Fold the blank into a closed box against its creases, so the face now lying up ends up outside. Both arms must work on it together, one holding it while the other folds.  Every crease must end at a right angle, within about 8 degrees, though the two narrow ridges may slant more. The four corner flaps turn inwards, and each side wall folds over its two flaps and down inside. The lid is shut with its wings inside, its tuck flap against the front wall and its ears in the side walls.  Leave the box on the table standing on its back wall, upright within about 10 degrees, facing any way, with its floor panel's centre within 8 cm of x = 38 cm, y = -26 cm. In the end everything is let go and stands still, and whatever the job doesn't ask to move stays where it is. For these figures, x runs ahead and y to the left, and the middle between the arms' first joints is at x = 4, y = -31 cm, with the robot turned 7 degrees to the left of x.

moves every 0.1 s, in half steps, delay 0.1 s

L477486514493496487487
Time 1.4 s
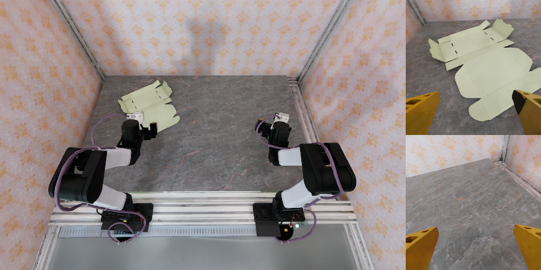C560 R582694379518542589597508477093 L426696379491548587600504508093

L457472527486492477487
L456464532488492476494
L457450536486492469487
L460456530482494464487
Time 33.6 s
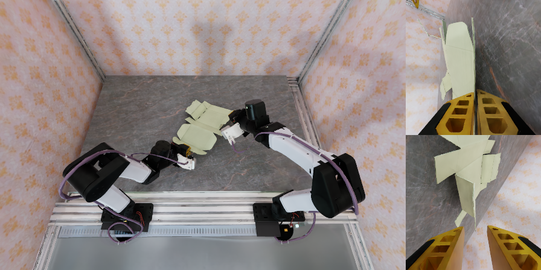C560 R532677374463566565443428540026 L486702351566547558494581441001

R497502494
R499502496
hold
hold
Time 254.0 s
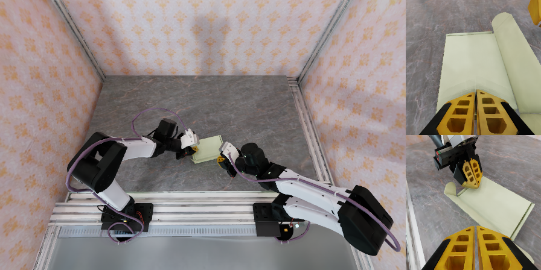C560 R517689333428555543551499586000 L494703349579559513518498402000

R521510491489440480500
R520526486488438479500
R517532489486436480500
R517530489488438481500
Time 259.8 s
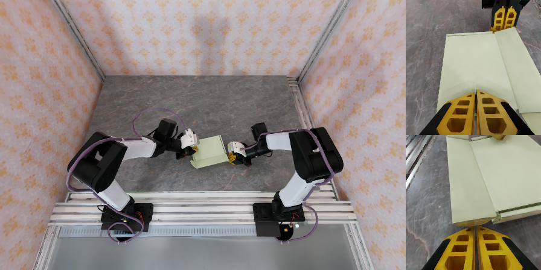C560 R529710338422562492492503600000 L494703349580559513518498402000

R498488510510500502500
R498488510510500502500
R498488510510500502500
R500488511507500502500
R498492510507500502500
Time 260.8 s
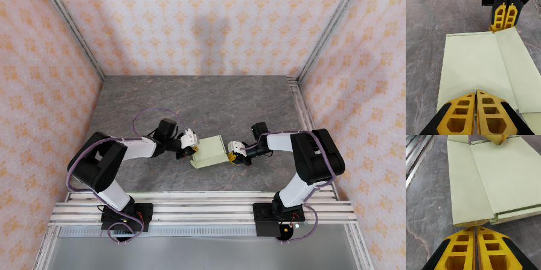C560 R529708339422562493492501600000 L494703349580559513518498402000

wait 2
R518496505
R535490508
R534462515
R524432513
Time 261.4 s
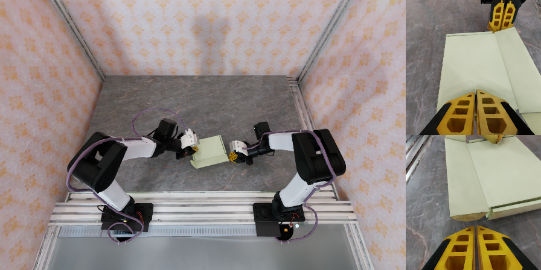C560 R533707341422562496494498600000 L494703349580559513518498402000

R510436504497496500500
R486444505492496500500 L499488499
R469462508487498498500 L499474499
R447476520486498500500 L495460491499486501500
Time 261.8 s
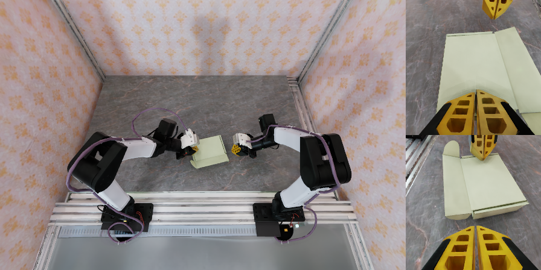C560 R533698345421562498492493599000 L494703349580559513518498402000

R431488530486500500500 L492444486501472501500
R433512534484504498500 L488432481503462503500
R437532538486506497500 L486426486506454500500
R460536533490506496500 L485438481504462499500
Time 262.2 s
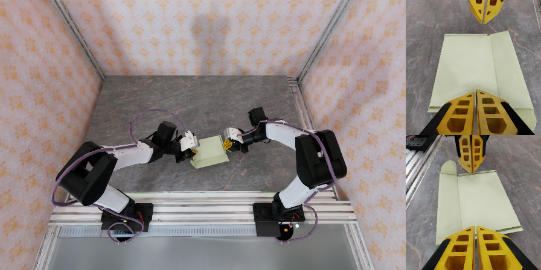C560 R522695348421560493489496599000 L493698344576562519526497404000

R480532528494508494500 L484454474504472499500
R492526524497508494500 L484466471501482499500
R497526520499506496500 L488468476503486497500
R497530514497504494500 L492468486504488496500
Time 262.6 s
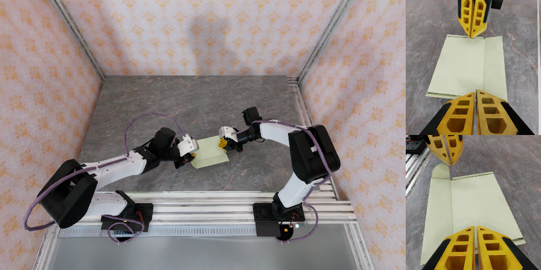C560 R518697350420559493491498600000 L491694338573563526536498407000

R498530510496502493500 L495472489506490494500
R501528507495502491500 L496476493506492494500
R500526506495502491500 L497478491509494495500
R500526506496502493500 L499474493510494493500
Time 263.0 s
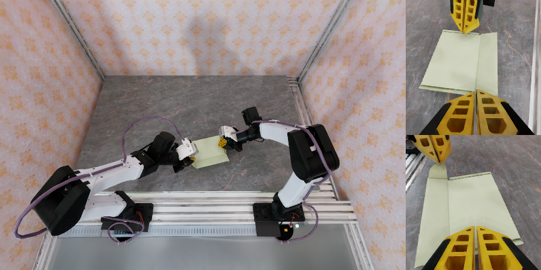C560 R518697351420559494491498600000 L490695334572565526537497407000

R500526506496502493500 L500472494510494493500
R501522507496502493500 L500470497510494490500
R501512507 L501470501510494490500
R500502508 L503468506510494490500
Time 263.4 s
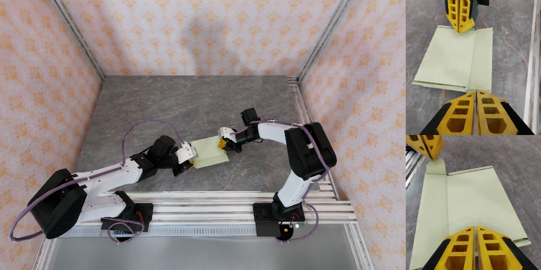C560 R518700351421561493491501600000 L490696331571565526537496407000

R500498506 L505464511512494489500
L505462514512494489500
L505462514512494489500
L505460514513494490500
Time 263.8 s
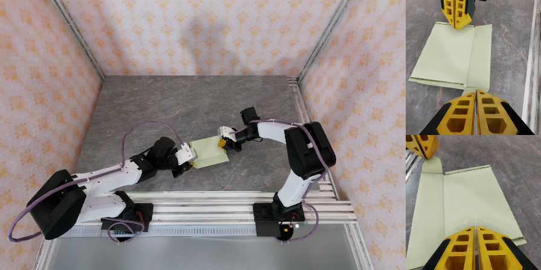C560 R518700352422562494492500600000 L489697330571566526538496407000

L507466513511496492500
L507478510507498493500
L505488509504498496500
L504490507
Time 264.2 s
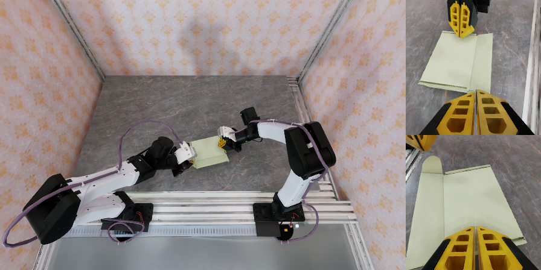C560 R518700352422562494492500600000 L490693331572562530539498408000

L501494504
L503494503
L501496501
L501496501
